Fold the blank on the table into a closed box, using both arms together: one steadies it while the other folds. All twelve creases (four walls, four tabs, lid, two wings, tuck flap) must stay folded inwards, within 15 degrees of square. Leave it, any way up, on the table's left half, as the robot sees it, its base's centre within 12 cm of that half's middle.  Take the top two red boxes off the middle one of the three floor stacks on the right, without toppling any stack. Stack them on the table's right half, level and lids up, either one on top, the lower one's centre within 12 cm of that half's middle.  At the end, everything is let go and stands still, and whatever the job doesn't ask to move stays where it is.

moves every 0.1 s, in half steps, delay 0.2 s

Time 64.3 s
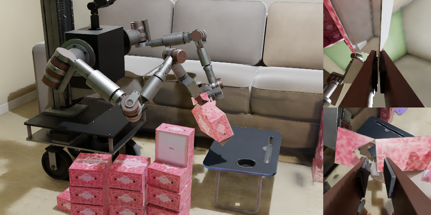C520 R545646684551579533537514408021e473634610 L562660709493494400591458496003e552591804

R499496498499500503500
hold
hold
hold
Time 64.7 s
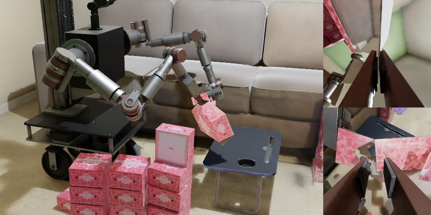C520 R545645684550580533537514408021e473633610 L562660709493494400591458496003e552591804

hold
R502496489500500500490
R503492478499500503490
R503490473
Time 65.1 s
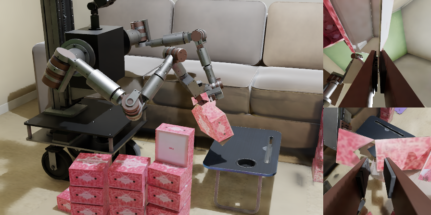C520 R545645684550580533538515408014e474633609 L562660709493494400591458496003e552591804

R505488473499498503500
R503490473499498504500
R504490475499500504500
R504490475
